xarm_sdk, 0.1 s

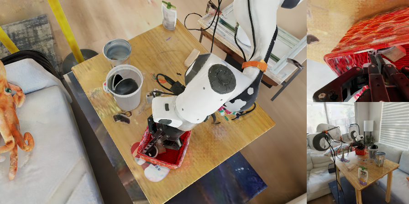R 829 162 40, 38 -20 -90, -7 97 -24, 7. Camera 985 340 775, -30 -35 -89, -75 66 -1
arm.set_servo_cartesian([829.5, 162.3, 40.0, -165.0, 20.9, -170.3])
arm.set_gripper_position(65)

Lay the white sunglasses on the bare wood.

arm.set_servo_cartesian([828.1, 162.9, 43.6, -165.0, 20.8, -170.0])
arm.set_gripper_position(3)
